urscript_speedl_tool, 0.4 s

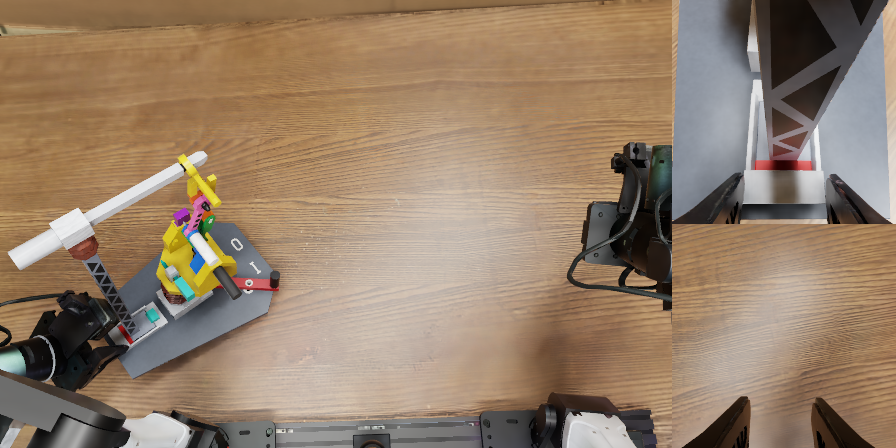R 306 664 222, 6 89 44, 99 -2 -11, 32. L -356 811 108, 47 81 35, 65 -5 -76, 42. Camera 900, -3 94 33, 100 4 0

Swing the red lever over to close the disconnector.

speedl(in_tool([-0.001, -0.001, 0.000, -0.01, 0.00, -0.01]), a=5) # right
rq_move(167) # right
speedl(in_tool([-0.015, -0.004, 0.011, 0.02, -0.02, -0.06]), a=5) # left
rq_move(168) # left
